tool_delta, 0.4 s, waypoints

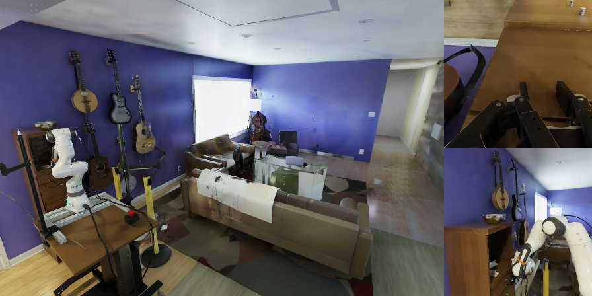R -1644 952 2123, -21 94 26, -54 11 -84, 36. Camera 1016, 0 28 96, 100 0 0

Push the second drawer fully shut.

R573548456494508500499
